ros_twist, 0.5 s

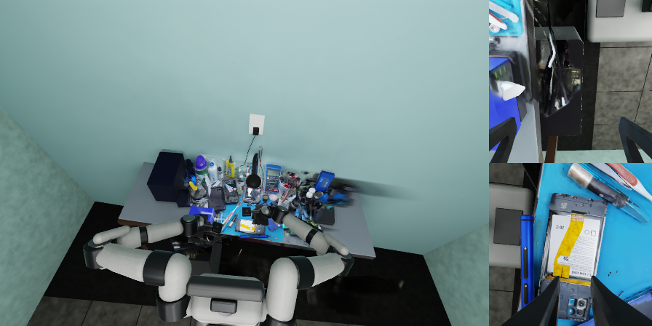R 415 -77 81, 1 42 -91, 99 10 6, 26. L 302 178 138, -1 0 -100, -100 2 1, 89. Camera -100 -36 1203, 63 2 -78, 7 -100 3

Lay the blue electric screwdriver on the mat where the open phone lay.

right_twist: {linear: {x: -0.085, y: 0.035, z: -0.056}, angular: {x: 0.15, y: 0.09, z: 0.01}}
right_gripper: {position: 0.023}
left_twist: {linear: {x: 0.000, y: 0.000, z: 0.000}, angular: {x: 0.00, y: 0.00, z: 0.00}}
left_gripper: {position: 0.089}
